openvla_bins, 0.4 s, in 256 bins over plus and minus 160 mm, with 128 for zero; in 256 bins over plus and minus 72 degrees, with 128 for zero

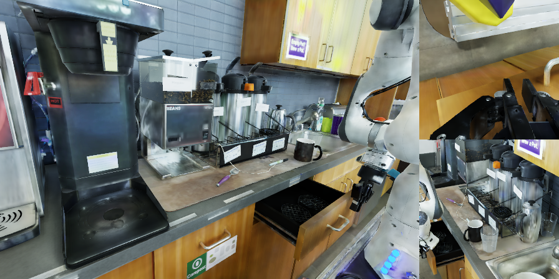R 551 259 767, -39 92 6, -79 -30 -54, 18. Camera 504, 5 -96 -27

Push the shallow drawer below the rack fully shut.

115 123 144 131 128 130 50
